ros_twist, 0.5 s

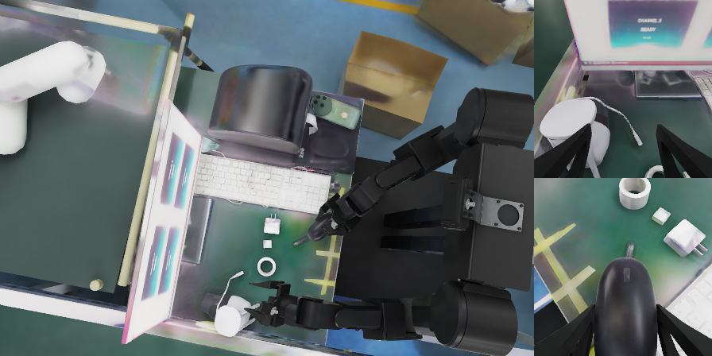R 256 55 74, 41 50 -76, 78 -62 1, 55. L 429 280 191, 91 1 -42, 1 -100 0, 62. Camera 424 126 1260, 2 -15 -99, -98 -19 1

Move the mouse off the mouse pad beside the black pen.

right_twist: {linear: {x: 0.021, y: 0.124, z: -0.016}, angular: {x: -0.02, y: 0.02, z: 0.12}}
right_gripper: {position: 0.015}
left_twist: {linear: {x: 0.000, y: 0.000, z: 0.000}, angular: {x: 0.00, y: 0.00, z: 0.00}}
left_gripper: {position: 0.062}
